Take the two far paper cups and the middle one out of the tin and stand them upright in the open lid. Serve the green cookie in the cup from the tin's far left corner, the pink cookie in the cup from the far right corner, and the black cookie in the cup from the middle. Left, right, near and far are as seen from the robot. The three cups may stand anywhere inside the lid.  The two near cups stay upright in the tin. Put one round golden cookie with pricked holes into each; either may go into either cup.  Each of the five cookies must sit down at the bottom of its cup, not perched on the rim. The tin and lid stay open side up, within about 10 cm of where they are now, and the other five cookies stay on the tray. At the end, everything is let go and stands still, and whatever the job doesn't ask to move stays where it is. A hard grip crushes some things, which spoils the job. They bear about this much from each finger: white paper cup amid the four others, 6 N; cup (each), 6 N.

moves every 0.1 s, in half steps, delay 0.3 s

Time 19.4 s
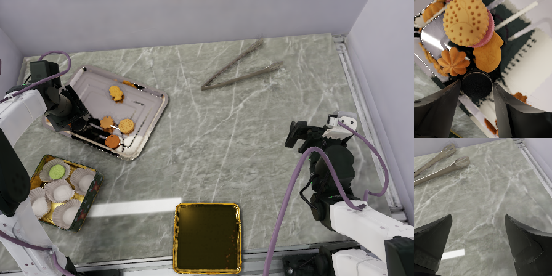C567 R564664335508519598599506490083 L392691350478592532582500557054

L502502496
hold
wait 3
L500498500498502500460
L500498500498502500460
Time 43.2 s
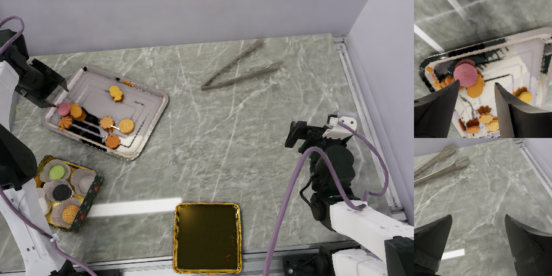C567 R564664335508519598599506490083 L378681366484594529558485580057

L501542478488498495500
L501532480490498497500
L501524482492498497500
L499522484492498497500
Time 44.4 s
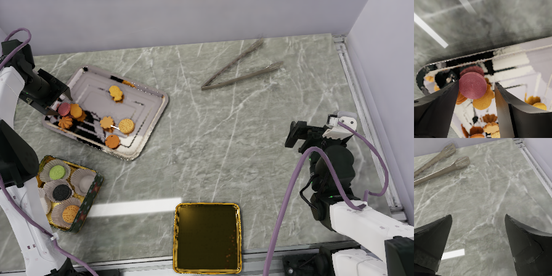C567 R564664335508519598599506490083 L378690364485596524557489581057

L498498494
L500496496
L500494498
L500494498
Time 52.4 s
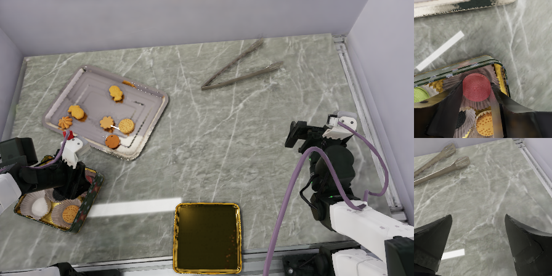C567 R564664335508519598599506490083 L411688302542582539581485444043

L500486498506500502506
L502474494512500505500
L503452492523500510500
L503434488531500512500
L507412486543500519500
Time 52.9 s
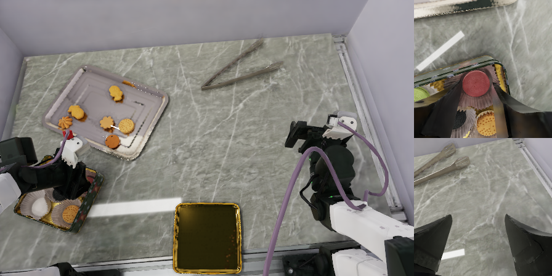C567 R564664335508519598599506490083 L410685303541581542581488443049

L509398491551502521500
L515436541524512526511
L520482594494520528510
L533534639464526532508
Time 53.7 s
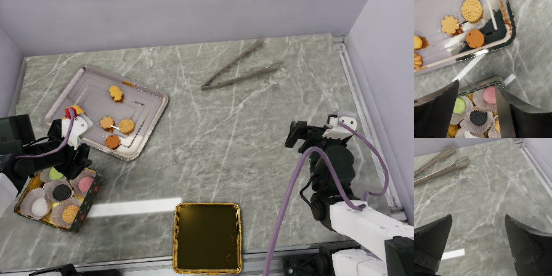C567 R564664335508519598599506490083 L418672325535583544569509428059

L559536580467524544500
L539536541469518538500
L523530520474514534500
L502518496480508527500
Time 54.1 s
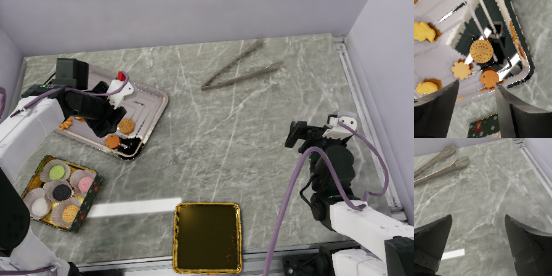C567 R564664335508519598599506490083 L432675347525592529555511417059

L489508489489504519500
L483506485493500514500
L485506489495500510500
L486504493497500510500
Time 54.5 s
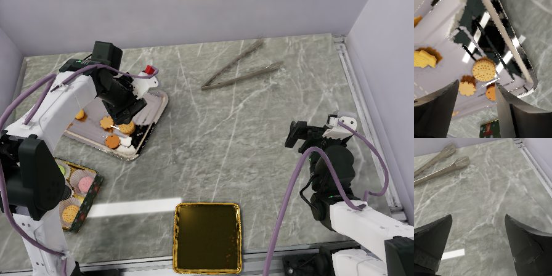C567 R564664335508519598599506490083 L435678349518596520550509414059

L488504495497500508500
L490504497500500506500
L494504498
L496502500
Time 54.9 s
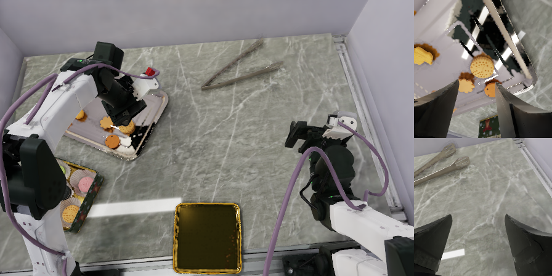C567 R564664335508519598599506490083 L434678348516597519550509414059

hold
hold
hold
hold
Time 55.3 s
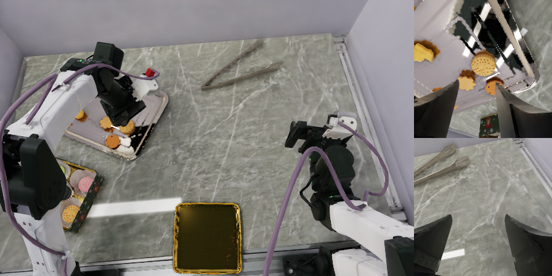C567 R564664335508519598599506490083 L433678348514597519549510414059

hold
L502504498
hold
hold
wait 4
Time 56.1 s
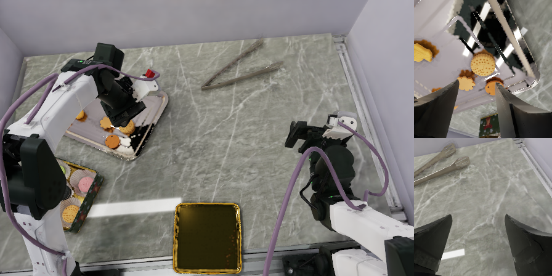C567 R564664335508519598599506490083 L433679348514597519549509414059

hold
L502508502498500500500
L504520504496500502500
L504534502492500501500
L504550502488500501500
L504554500488502503500
L504548500490502501500
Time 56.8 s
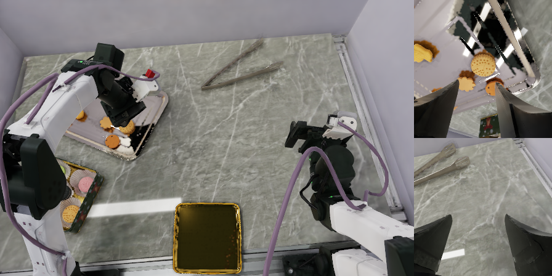C567 R564664335508519598599506490083 L433680348514597518549509413059

L504532504494500502500
L504524504496500502500
L506522506496500502500
L506520504
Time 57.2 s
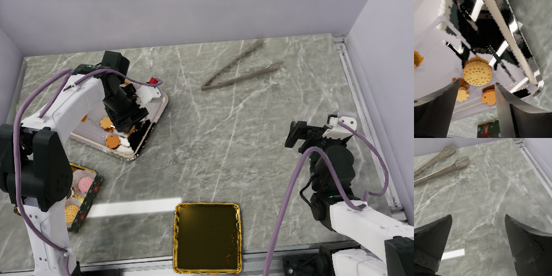C567 R564664335508519598599506490083 L433688346513599511549503413059

L506518506496502500500
L505512508
L505508508
L505504510
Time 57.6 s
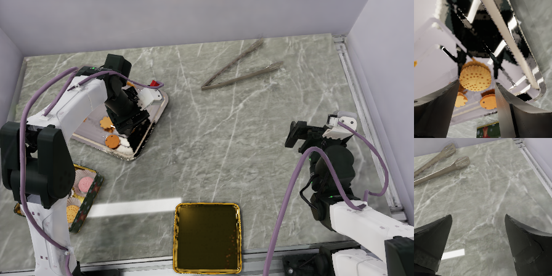C567 R564664335508519598599506490083 L433691346513599509549501413059

L505500510
L505500510
L505500512
L505500510
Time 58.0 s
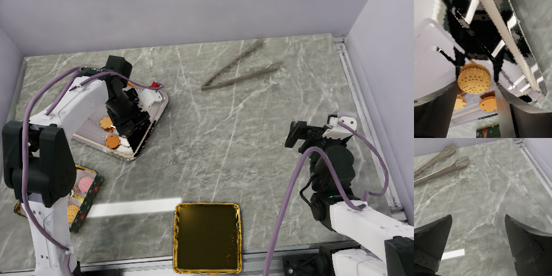C567 R564664335508519598599506490083 L433692345512599508549501413059

L504500506
hold
hold
hold
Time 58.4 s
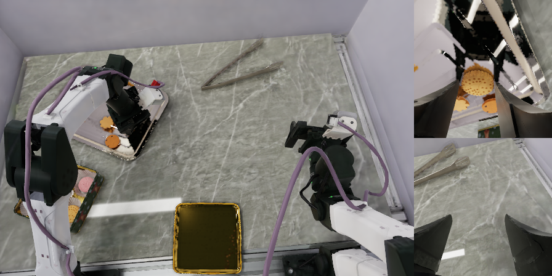C567 R564664335508519598599506490083 L433692347513599509549502413059

hold
L502500498500500500460
L502500498500500502460
L502500498500500502460
L500500498500498502460
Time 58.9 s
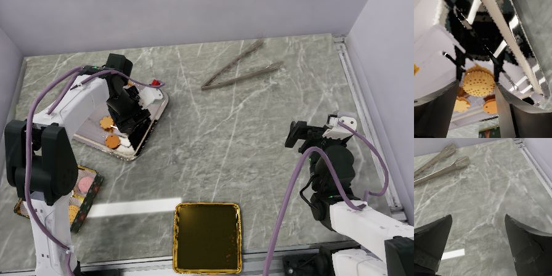C567 R564664335508519598599506490083 L434692348513599509549502413048

L498500500500498502460
L496500500500498502460
L494480496502498500490
L494460494506498500490
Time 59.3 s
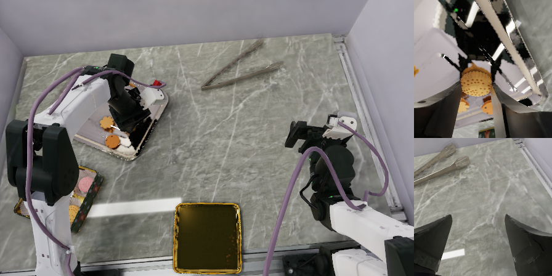C567 R564664335508519598599506490083 L434692347513599509548502412046

L487426485514498499490
L481392479520500499490
L451378447520502501490
L425380429518506505490
L395412399509510511490
L375440385501512514490
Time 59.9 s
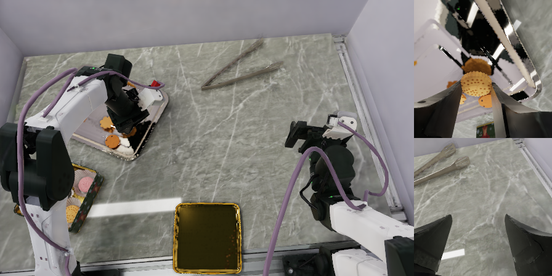C567 R564664335508519598599506490083 L433681343514598514547506412046

L370464375497514518490
L375470369495516520490
L377476367495518520490
L377482365495520520490
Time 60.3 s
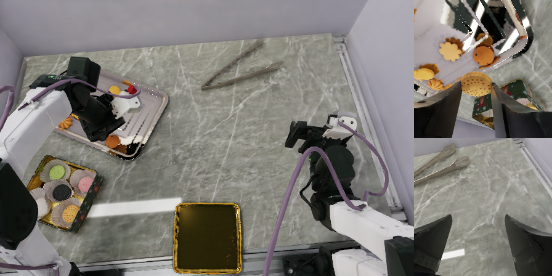C567 R564664335508519598599506490083 L418673329510598515545509411046

L377494365493520520490
L379504364491522519490
L394512379491522517490
L407516390491522515490
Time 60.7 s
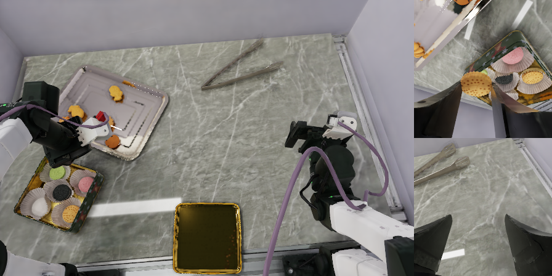C567 R564664335508519598599506490083 L397670307503599512540510409046

L432516415493520514490
L446514434495518512490
L469510462497514510490
L481506479500510506490
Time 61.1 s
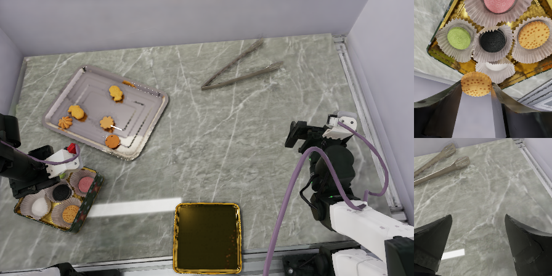C567 R564664335508519598599506490083 L383672291498600507534507406046

L493502487500508506490
L497504488
L497504484
L497504484
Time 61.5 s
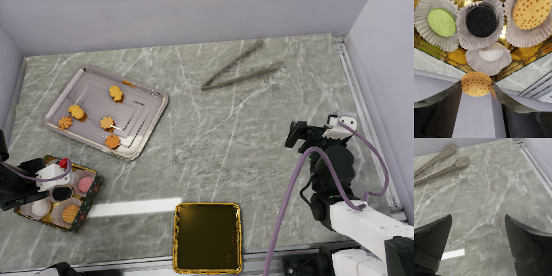C567 R564664335508519598599506490083 L380672289496600507529508405046

L499502486
L497500492
L498500496
hold
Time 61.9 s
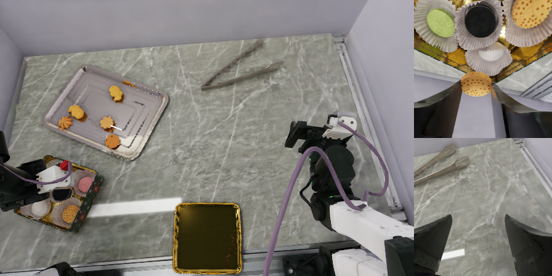C567 R564664335508519598599506490083 L380673288495600507528508404046

hold
hold
hold
hold
